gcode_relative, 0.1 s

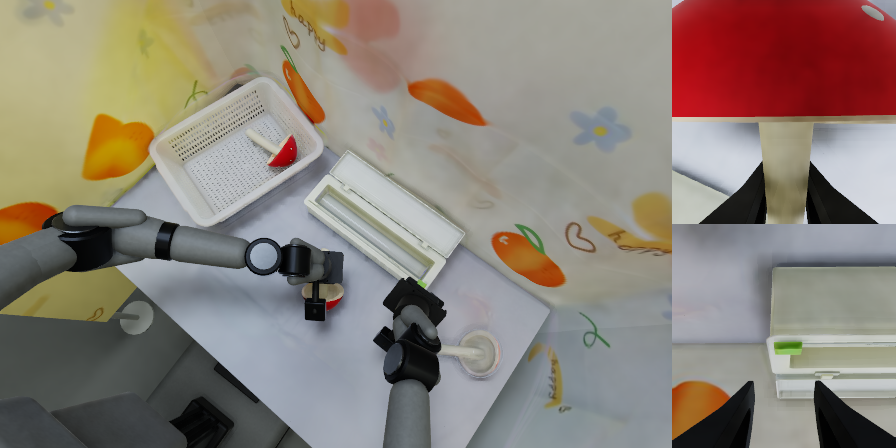R 525 -291 122, 59 -3 -81, 5 100 0, 35. L 454 -92 40, 14 -3 -99, -52 85 -10, 21. Camera 347 -201 897, 24 17 -96, 58 -82 0

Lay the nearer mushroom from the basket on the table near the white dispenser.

T1 G91 G1 X0.0 Y0.0 Z0.0 A0.0 B0.0 C0.0 S36.1
T2 G91 G1 X0.3 Y0.4 Z2.4 A0.0 B0.0 C0.0 S47.6
